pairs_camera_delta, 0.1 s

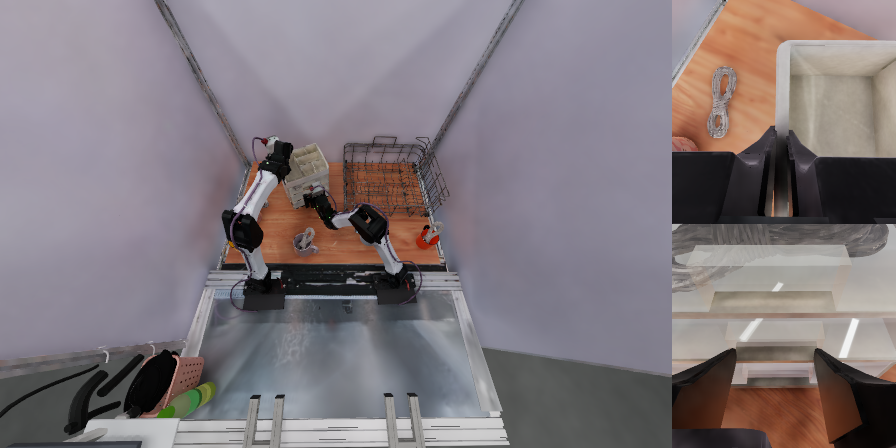R -136 -163 1038, -46 -74 49, 89 -40 22, 65. L -273 -267 903, -40 -43 81, 89 -39 23, 8. Camera 936, 2 -47 -88

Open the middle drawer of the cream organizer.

R: position x=+9 y=+17 z=-16 rotation rx=-0.4 ry=-0.1 rz=-0.1 grip=+12 | L: position x=+1 y=+1 z=+1 rotation rx=-0.4 ry=+0.1 rz=+0.2 grip=-8
